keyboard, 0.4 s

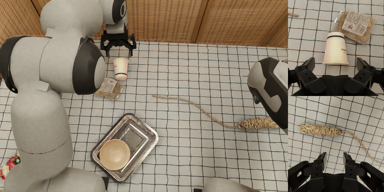R 418 814 328, -1 100 0, -99 -1 -17, 35. L -105 934 577, 2 93 -38, -100 0 -5, 85. Camera 1025, 0 92 38, 100 0 0

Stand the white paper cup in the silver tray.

R> d14 r3 s11 e1 x1
